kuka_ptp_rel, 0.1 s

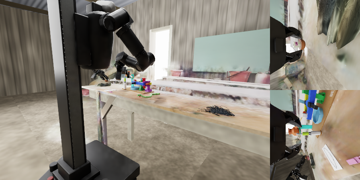R joints -38 -21 67 -113 110 -32 55, 440 137 135, 69 48 -54, -51 85 9, 75. L joints 90 115 45 -62 -67 -1 4, 579 589 58, 70 7 -71, -10 100 0, 54. Camera -577 -840 258, 76 62 -18, 63 -77 0

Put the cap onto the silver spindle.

R: PTP_REL {A1 -0.56, A2 -0.54, A3 -1.87, A4 -3.12, A5 -5.53, A6 -1.58, A7 2.95}
R: GRIP(74.7)
L: GRIP(38.9)
